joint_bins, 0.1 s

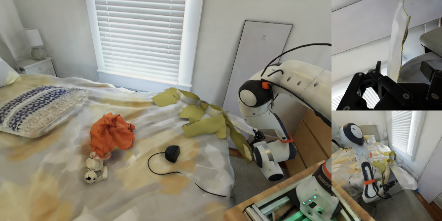R joints 13 80 -17 -125 -146 86 137, 476 -227 -35, 88 -47 -10, 9 36 -93, 84. Camera -68 646 712, 75 -35 -56, -40 -91 4

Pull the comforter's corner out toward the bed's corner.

128 131 126 132 127 126 128 242
